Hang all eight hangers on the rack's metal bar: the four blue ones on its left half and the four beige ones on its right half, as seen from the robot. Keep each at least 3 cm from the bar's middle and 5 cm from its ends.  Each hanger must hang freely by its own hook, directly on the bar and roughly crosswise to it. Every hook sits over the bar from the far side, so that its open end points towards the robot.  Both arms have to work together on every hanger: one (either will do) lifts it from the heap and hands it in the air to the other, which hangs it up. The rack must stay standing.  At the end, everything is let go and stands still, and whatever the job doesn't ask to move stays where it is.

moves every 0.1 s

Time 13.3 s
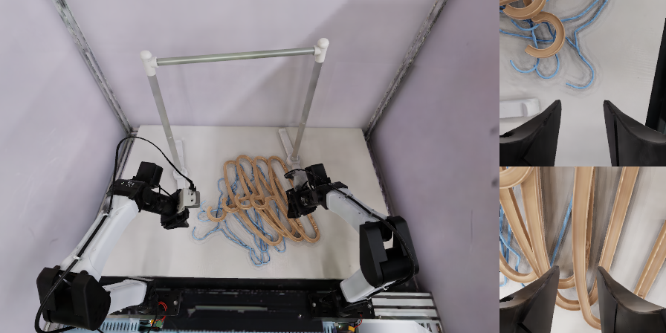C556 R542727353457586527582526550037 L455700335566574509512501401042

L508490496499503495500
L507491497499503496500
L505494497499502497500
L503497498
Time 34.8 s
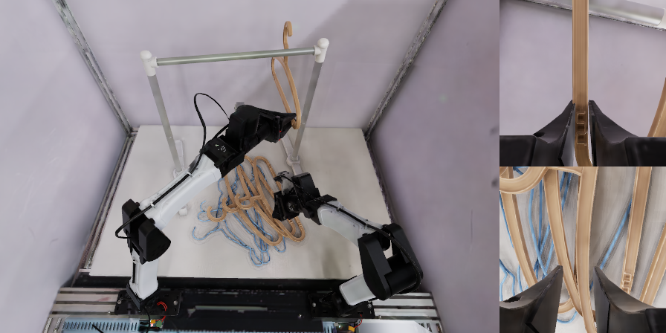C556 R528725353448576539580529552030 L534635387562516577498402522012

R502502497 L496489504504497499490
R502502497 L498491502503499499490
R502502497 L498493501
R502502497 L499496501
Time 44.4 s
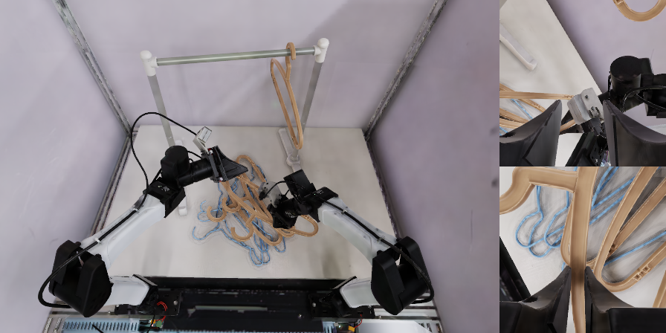C556 R524713336442581510537515592012 L497664361587512548540425447041

R500486464505466498490 L473542474510522523500
R500488463505466498490 L473542473510521523500
R499488463505466498490 L472542473509521523500
R498488463505467499490 L471539473509522522500
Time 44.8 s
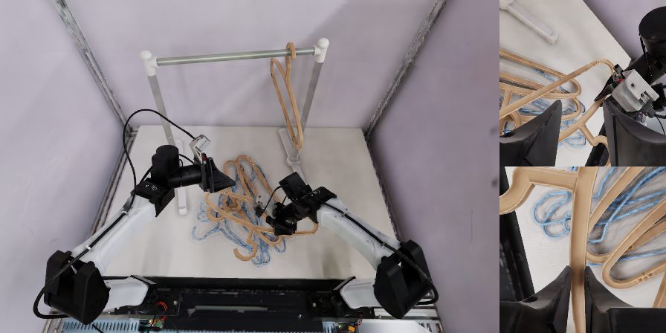C556 R524711328445583497509510599012 L488673355590525536544443431041

R495485465506468501490 L470537473509522522500
R492484466506469503490 L470532474510522521500
R491483471506473505490 L471528473511522520500
R490483475505477506490 L470527472510522519500
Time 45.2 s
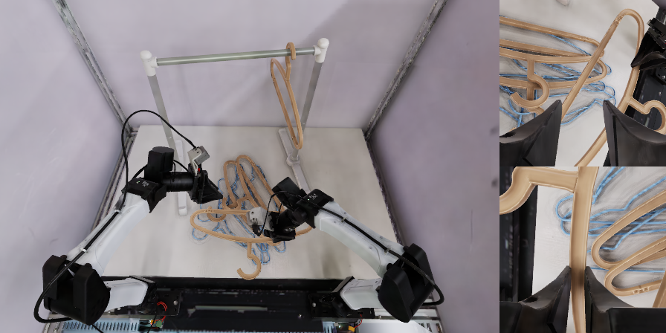C556 R521708321447584488483504599012 L479682350588541525541462417041

R493486481503484505490 L469526471510522519500
R496489486501489505490 L469525471510522519500
R498491489500493504490 L469524471510522518500
R499493491499494504490 L470524472509520518500
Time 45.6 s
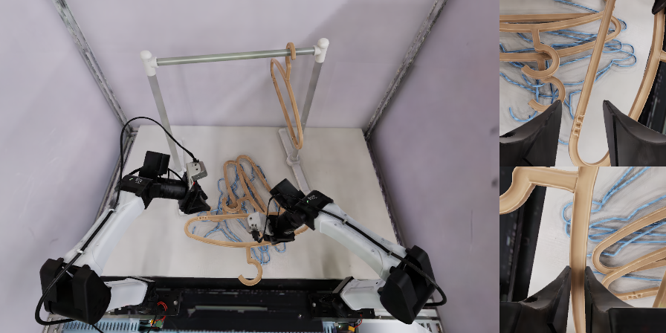C556 R520706319447584485475501597012 L470688343583554516530481407041

R499493491499495504490 L476518478505515514500
R498493492499496504490 L478515481504513513500
R499493492499496504490 L480514483503511511500
R499494492499496503490 L481513485502509510500
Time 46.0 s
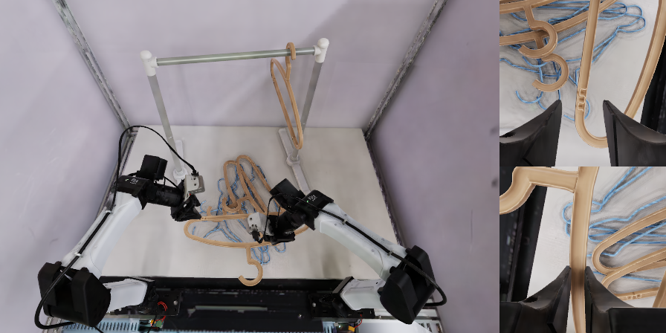C556 R520706319447584485474501597012 L464692339577562512520494402041

R499493492499496504490 L483511486501508509500
R499493492499497504490 L488510488498506506500
R499494492499497504490 L490511488496505506500
R499494492499497503490 L490511488495504505500
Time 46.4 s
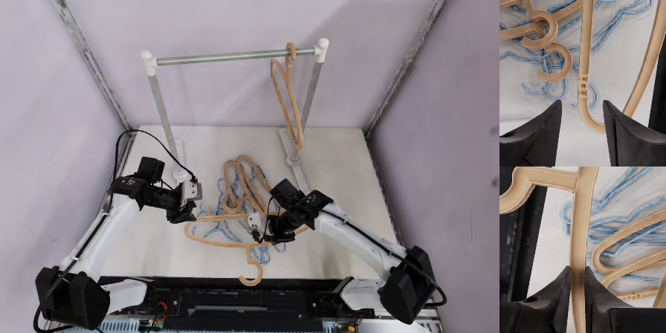C556 R520706319447584485474501597012 L461694338574566511514502401041

R499494492499497503490 L490512487495503505500
R499494492499497503490 L490512487495503505500
R499494492499497503490 L491512486495503504500
R499494492499497503490 L492512486493502504500
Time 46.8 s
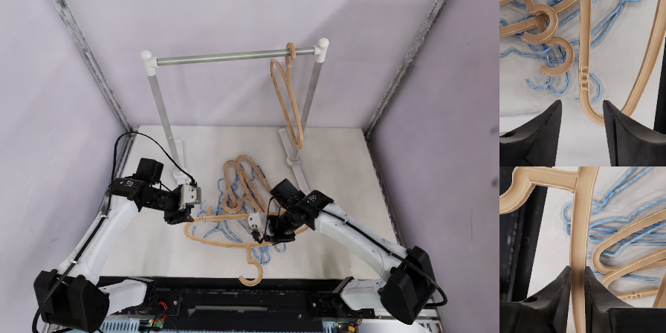C556 R520706319447583485474501597012 L459694338572569512510507401041

R498495493499497503490 L493513487492501503500
R499497494499497503490 L494511488491501502500
R499499496 L495511488491500502500
R500500498 L496510488491500501500
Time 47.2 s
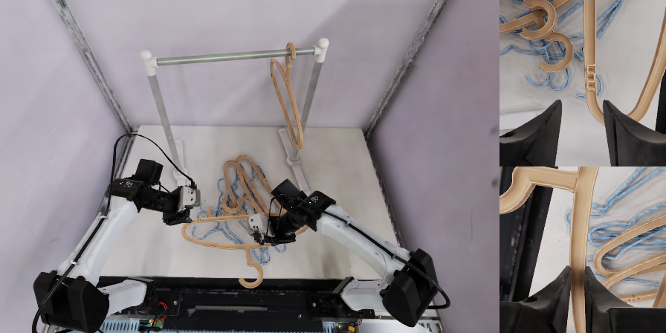C556 R519704318445582484472500596012 L458695337571570512508509401041

L497510489490499501500
L498509489490499500500
L498509489490499500500
L498509489490499500500
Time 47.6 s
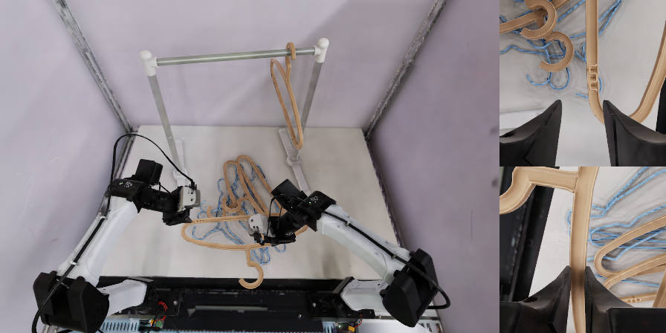C556 R519704317445582483471500596012 L458695337570570512508509401041

L498509489490499500500
L498509489490499500500
L498509489490499500500
L498509490491499500500
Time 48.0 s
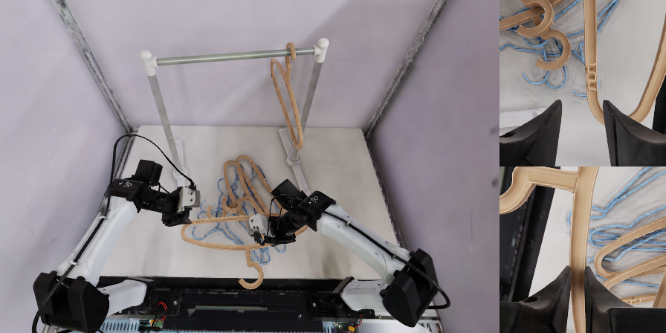C556 R519704317445582483471500596012 L458695336570571511509506401041

L499508492492500500500
L501505495494500500500
L501503497496500499500
L502501499
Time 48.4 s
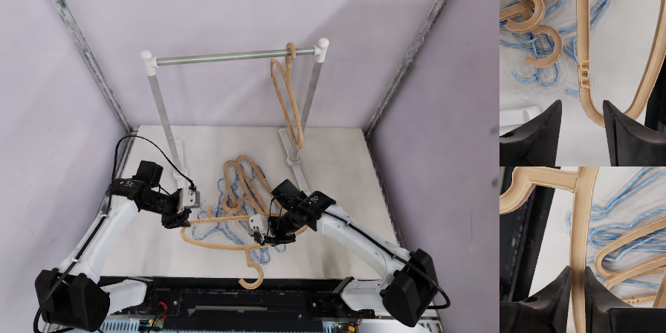C556 R519704317445582483471500596012 L457697335569572508509502400041

L502501499
L502501499
L502501499
L502501499
L502501499
L502501499
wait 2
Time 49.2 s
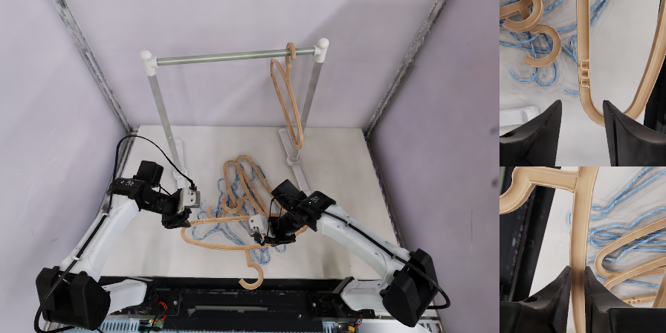C556 R519704317445582483471501596012 L457697334569572507509501400041

L502499499
L502499500
L501499500
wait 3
L502502501501500500500
L504506502501499501500
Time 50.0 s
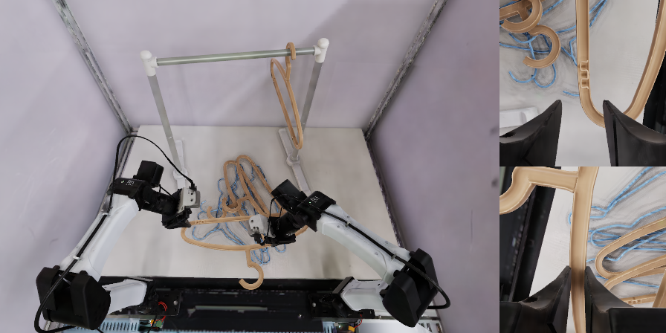C556 R519704317445582483471501596012 L457698334570571506509500400041

L510513502
L516517504502497502500
L521519506503497502500
L522519510505496502500
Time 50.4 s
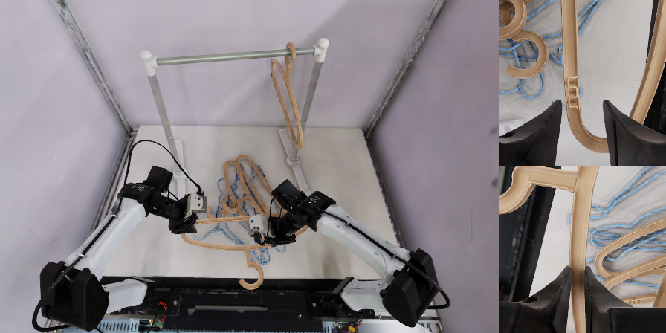C556 R519704317445582483471501596012 L462704332570572502508496400041

L517514514506496501500
L514510515507495501500
L509504516507496501500
L506503513506496502500
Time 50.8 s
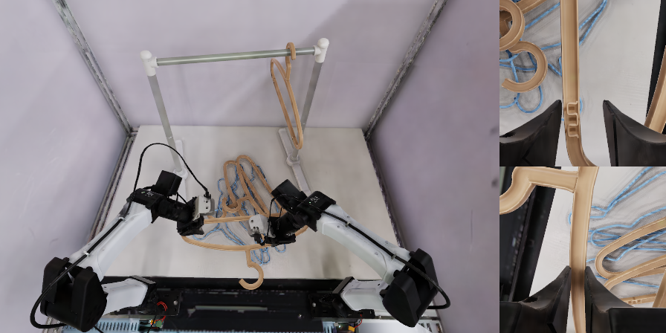C556 R519704317445582483471501596012 L467708333570571504509497400041

L502500512505497502460
L501501510504497502460
L500501508504498502472
L500500507503498502489
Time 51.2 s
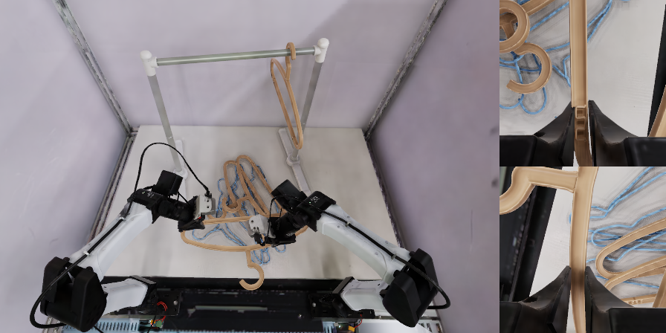C556 R519704317445582482470501595012 L467708334570571506510498401012

R499500501500501500525 L500500507503498502489
R499500501500501500525 L500500507503498502489
R500499501500501500523 L500500507503498502490
R501498501 L500500507503498502490
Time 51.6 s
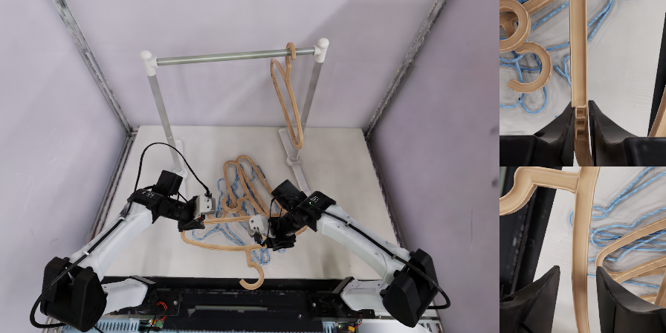C556 R519704317445582482470501595036 L467708334570572507511499401012

R505492502 L501500506503499501490
R510485504 L501499505
R519475502500503500500 L501499503
R524464501501505502500 L501499502501499500490
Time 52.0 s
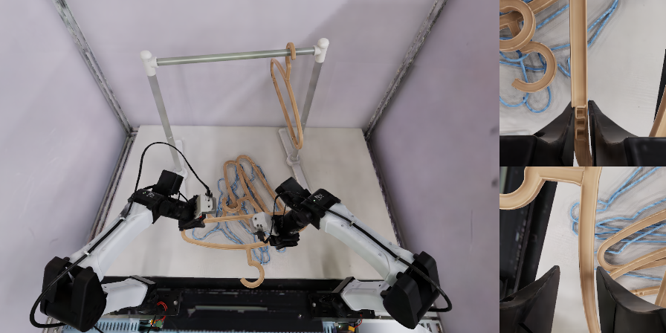C556 R523701318445582484473501596036 L467708335569572508511500401012

R528462493501508504494 L502497504498496498490
R530465486500511506494 L503496506496493495490
R529476483499513506495 L506492510493489492490
R526484483497515506500 L508489513491485488490
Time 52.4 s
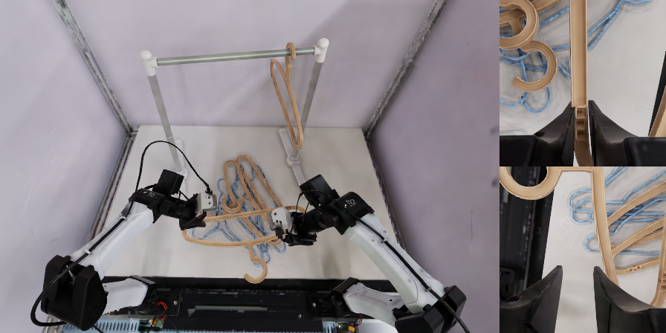C556 R531690315437578495484494599031 L467708336569571510518496402012

R521496486495515504500 L511485515488482485490
R516502489493515504500 L512481516487481482490
R511505495493514503500 L514479516486481481490
R509506498494514503500 L515478517486481480490
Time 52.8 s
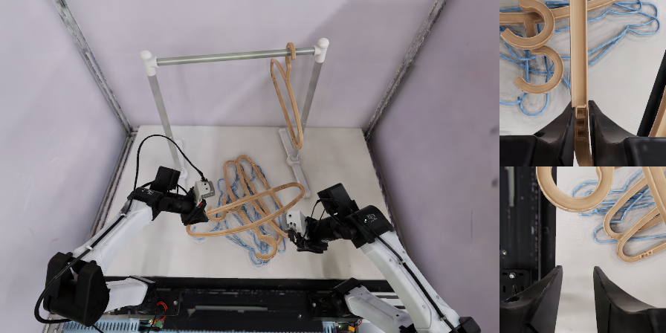C556 R537689312434575502498495600031 L469706340575565516536481409012

R505506502495513503500 L515477517486480480490
R503507505496512504500 L515476518486480480490
R500507510497511504500 L515477518486480480490
R499507513497511504500 L515476518486480480490
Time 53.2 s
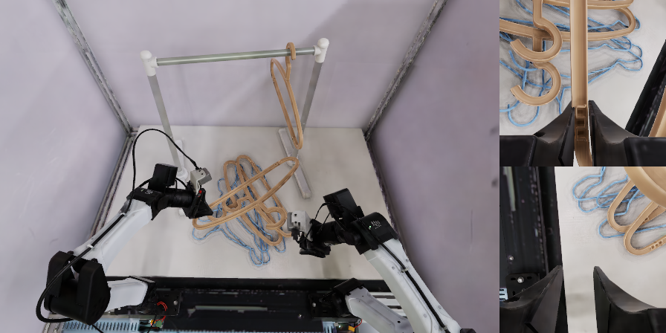C556 R539692311433574506508499600031 L473701345579556523550463422012

R497508515498511504500 L515476520486481480490
R496508516498511504500 L514475521487480480490
R494508517499511504500 L515473523487480480490
R494508519499511503500 L515473523487480480490
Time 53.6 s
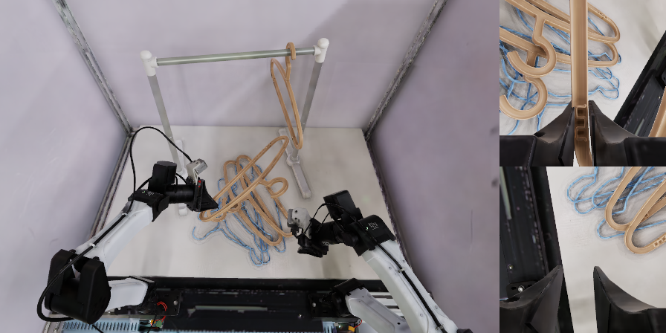C556 R539695313432572510517503599031 L477697349582548531556443440012

R493509521499511503500 L516471526488480480490
R493509522499511502500 L516472528489479481490
R493511524499511501500 L517471529489478482490
R493512525499511501500 L519470529490478482490
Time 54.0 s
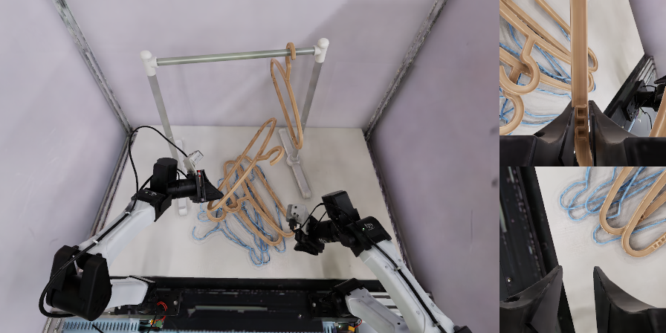C556 R537697316430570514524505597031 L481692355582541540555426461012

R493514527500512500500 L520467532490478482490
R492515528499512500500 L521465534491477481490
R491515529499512500500 L522461537492477481490
R489515530499512500500 L524454540493476480490
